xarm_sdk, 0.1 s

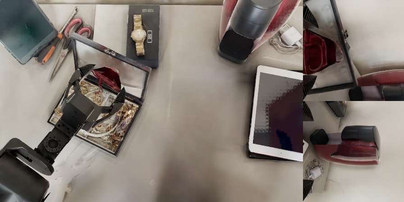R 368 -331 218, 93 27 -27, 28 -96 1, 94. L 472 138 127, 78 -52 -35, -62 -74 -26, 83. Camera 173 55 954, 27 -2 -96, -6 -100 0
right.set_servo_cartesian([368.0, -330.5, 218.5, 178.7, -74.5, 17.4])
right.set_gripper_position(850)
left.set_servo_cartesian([472.2, 138.3, 127.2, -143.6, -64.3, -73.3])
left.set_gripper_position(745)

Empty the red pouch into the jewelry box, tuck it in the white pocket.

left.set_servo_cartesian([472.4, 133.7, 128.8, -153.7, -69.5, -63.0])
left.set_gripper_position(681)
